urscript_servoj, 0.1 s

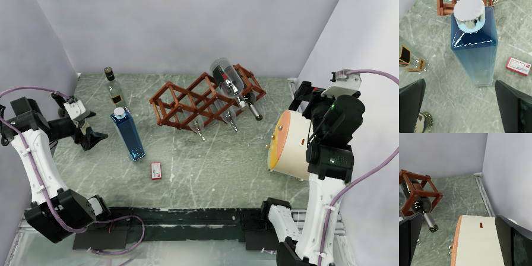R joints -13 49 77 -35 0 0, 262 -365 422, 97 -22 -11, -22 -98 -1, 87. L joints 32 68 73 -80 67 84, 245 293 278, 59 -73 -36, -81 -56 -18, 86. Camera -191 -10 947, 52 -4 -85, 0 -100 4
servoj([-0.2224, 0.8560, 1.3493, -0.6129, 0.0020, -0.0074]) # right
rq_move(0) # right
servoj([0.5601, 1.1805, 1.2737, -1.3884, 1.1716, 1.4615]) # left
rq_move(3) # left

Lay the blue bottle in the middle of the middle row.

servoj([0.5733, 1.2227, 1.1203, -1.3640, 1.2889, 1.4662]) # left
rq_move(1) # left
